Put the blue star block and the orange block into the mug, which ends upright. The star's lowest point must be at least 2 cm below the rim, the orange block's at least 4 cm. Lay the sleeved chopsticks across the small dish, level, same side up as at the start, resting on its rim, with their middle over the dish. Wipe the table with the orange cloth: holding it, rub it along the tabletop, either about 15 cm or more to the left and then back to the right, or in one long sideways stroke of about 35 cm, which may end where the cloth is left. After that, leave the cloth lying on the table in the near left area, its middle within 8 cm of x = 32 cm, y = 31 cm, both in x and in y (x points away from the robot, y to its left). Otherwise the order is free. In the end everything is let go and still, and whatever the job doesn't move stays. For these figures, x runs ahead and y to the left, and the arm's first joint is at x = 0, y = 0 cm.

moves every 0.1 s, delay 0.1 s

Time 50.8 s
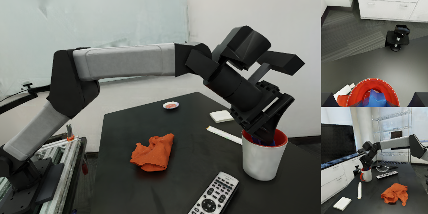C524 R552563326573568498498500400044

R501495500
R501494500
R502496500
hold
R499504500
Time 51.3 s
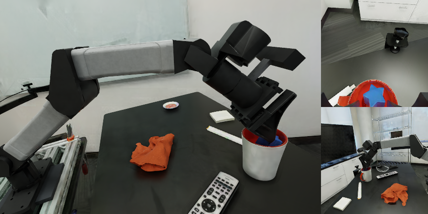C524 R552561326574567498498500400049

R501481500500500495500
R502457500500500489500
R498440500500500487500
R496422500500500484500
R496423504500501484500
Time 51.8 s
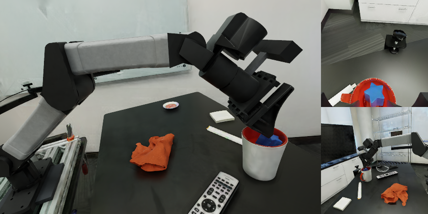C524 R551555326576565498498500400049

R493437508500503486500
R493470519501507492500
R492499529502512496500
R492524548503518498500
R490536561504523499500
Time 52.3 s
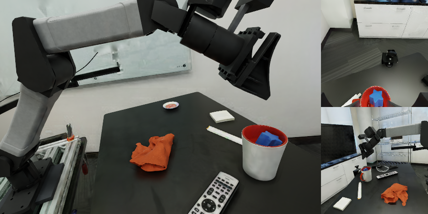C524 R548537330583555493491501400049

R490545565504527498506
R492547561504531495506
R494557550503532495506
R494574540502532499500
R493574527500528501500
